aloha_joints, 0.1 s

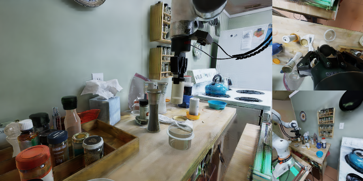R joints 4 -27 25 -148 14 123 10, 343 204 234, 0 2 -100, -16 99 2, 51. Camera 79 723 301, 68 -70 -19, -72 -70 0
[0.075, -0.474, 0.438, -2.585, 0.244, 2.155, 0.169, 0.58]

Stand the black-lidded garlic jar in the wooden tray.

[0.074, -0.368, 0.526, -2.469, 0.212, 2.153, 0.277, 0.12]
